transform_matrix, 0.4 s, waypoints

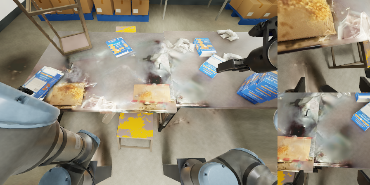R 370 -364 1087, 48 0 -88, 2 -100 1, 88. L 331 500 787, 20 -38 -90, -21 -92 34, 87. Camera 66 0 1428, 52 -2 -86, -2 -100 1
right matrix: 0.877 0.018 0.481 0.370 0.021 -1.000 -0.001 -0.364 0.481 0.011 -0.877 1.087; gripper: 0.088
left matrix: 0.956 -0.212 0.201 0.331 -0.123 -0.916 -0.382 0.500 0.265 0.341 -0.902 0.787; gripper: 0.087

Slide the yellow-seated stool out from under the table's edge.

left matrix: 0.887 -0.402 0.227 0.242 -0.125 -0.683 -0.720 0.426 0.445 0.610 -0.656 0.626
